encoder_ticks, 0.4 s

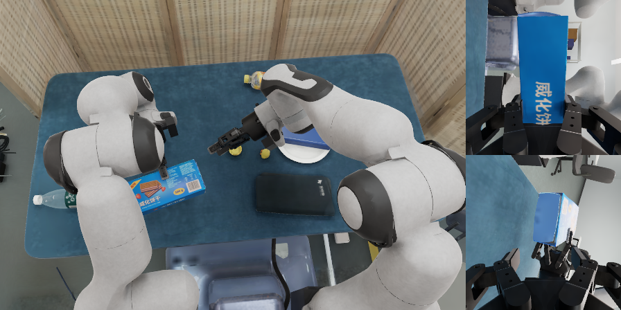R joints 3 18 16 -123 65 106 76, 417 111 211, -42 81 -40, -35 26 90, 67. L joints 12 40 0 -100 -14 55 36, 343 258 178, -92 -39 -8, -8 -3 100, 42. Camera -16 55 1151, 41 1 -91, 4 -100 1
2081,2253,2230,651,2783,3255,2911,67,2181,2498,2044,909,1892,2679,2458,42

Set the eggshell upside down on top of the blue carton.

2112,2257,2201,695,2631,3350,2912,68,2152,2432,2040,781,1846,2830,2438,2
